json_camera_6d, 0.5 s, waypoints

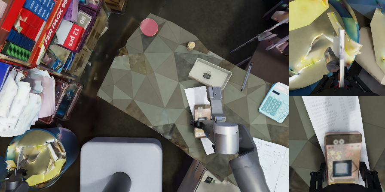R 222 96 820, 4 -6 100, 100 -3 -4, 62. L -661 389 1131, -45 0 89, -89 -4 -45, 8. Camera 1504, -5 -3 -100
{"right": {"position": [0.222, 0.096, 0.820], "rotation": [-0.032, -0.998, -0.060, 0.999, -0.029, -0.044], "gripper": 0.062}, "left": {"position": [-0.661, 0.389, 1.131], "rotation": [-0.034, 0.999, -0.021, -0.894, -0.040, -0.447], "gripper": 0.008}}

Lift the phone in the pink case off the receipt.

{"right": {"position": [0.235, 0.094, 0.794], "rotation": [-0.058, -0.997, -0.058, 0.997, -0.056, -0.045], "gripper": 0.050}, "left": {"position": [-0.598, 0.392, 1.167], "rotation": [-0.040, 0.999, -0.024, -0.891, -0.047, -0.451], "gripper": 0.000}}
